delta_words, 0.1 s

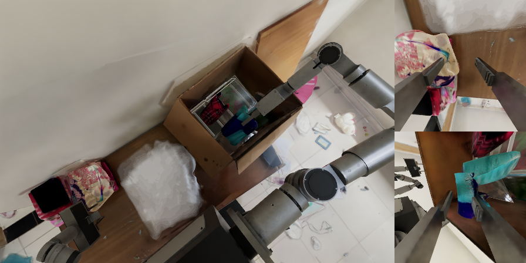R 177 709 163, -54 73 -41, 58 68 45, 29. L -434 919 -193, -2 99 14, 49 13 -86, 55. Camera 1114, 0 98 17, 100 0 0

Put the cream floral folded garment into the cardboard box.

R right 1 down 28 near 2 tipaway 0 close 29 L right 2 away 1 tipaway 0 open 1
